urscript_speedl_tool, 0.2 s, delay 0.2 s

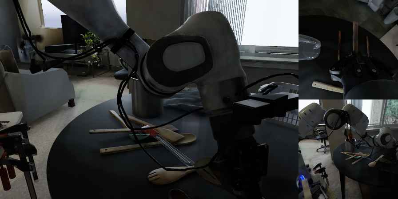R 184 311 330, 23 89 -40, -86 0 -50, 22. Camera 373, 0 34 94, 100 0 0

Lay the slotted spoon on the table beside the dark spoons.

speedl(in_tool([-0.030, -0.001, 0.054, 0.00, 0.00, 0.00]), a=5)
rq_move(255)
